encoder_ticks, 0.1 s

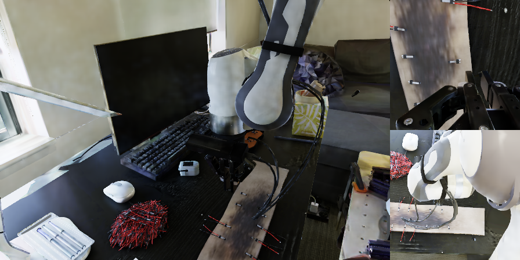R joints 11 16 1 -150 -2 165 104, 407 87 49, -3 -1 -100, 100 1 -3, 15. Camera 158 611 497, 50 -75 -44, -84 -54 -5
2177,2231,2054,338,2029,3923,3232,15

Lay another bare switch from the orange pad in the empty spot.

2227,2212,2049,296,2048,3963,3384,0
